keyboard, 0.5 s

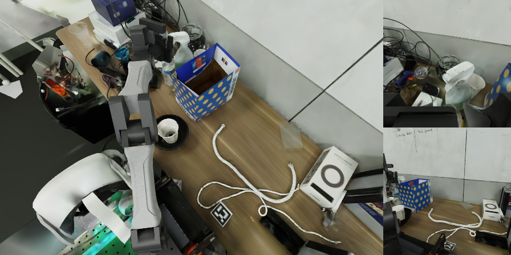R -111 573 621, 38 35 86, 91 0 -40, 64. Camera 784, 0 91 41, 100 0 0

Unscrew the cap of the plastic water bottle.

> a1 f2 s1 x1
